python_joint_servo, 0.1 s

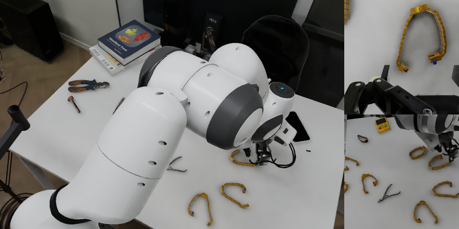R joints -11 48 -4 -104 7 152 36, 608 -167 36, 0 0 -100, 82 57 0, 89. Camera -11 -190 962, 53 32 -79, 52 -85 0
arm.servo_j([-0.190, 0.845, -0.071, -1.812, 0.115, 2.653, 0.624])
arm.gripper.move(0.089)

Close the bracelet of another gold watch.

arm.servo_j([-0.188, 0.861, -0.072, -1.805, 0.115, 2.663, 0.628])
